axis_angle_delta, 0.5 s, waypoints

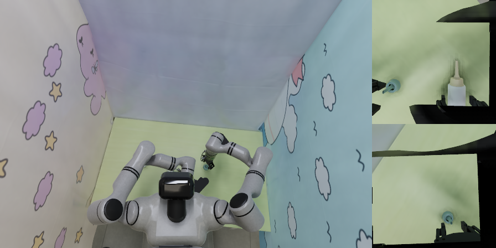R 307 -169 75, 0 0 -100, -86 -50 0, 41. L 204 -34 39, 3 4 -100, -71 71 0, 61. Camera -95 -13 1316, 47 -2 -88, -1 -100 2

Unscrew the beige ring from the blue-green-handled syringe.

right position: 0.0 0.0 0.0; gripper: 4.2
left position: 0.0 0.0 -1.6; rotation: -0.67 0.11 0.73 0.1; gripper: 6.2
